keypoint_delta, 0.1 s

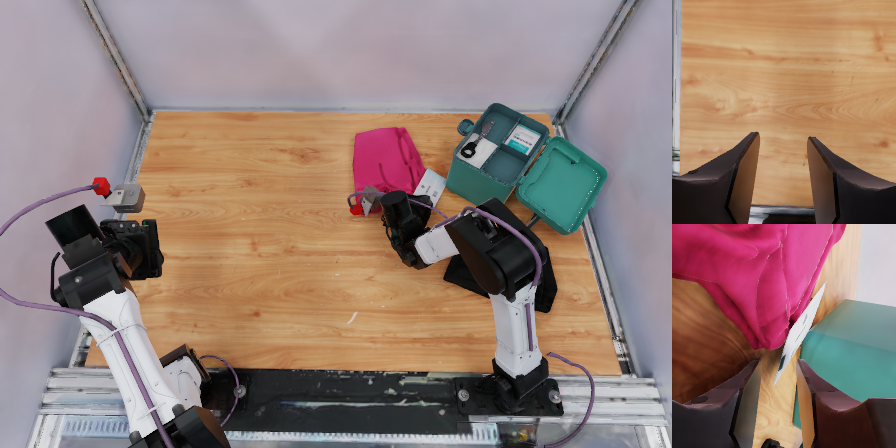R 198 956 611, 16 46 87, 24 -87 42, 26. L -354 771 379, -2 70 71, 100 1 2, 37. Camera 979, -1 87 50, 100 1 0

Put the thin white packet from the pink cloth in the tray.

R509501510502503496500512495 L500500500504501500495501500
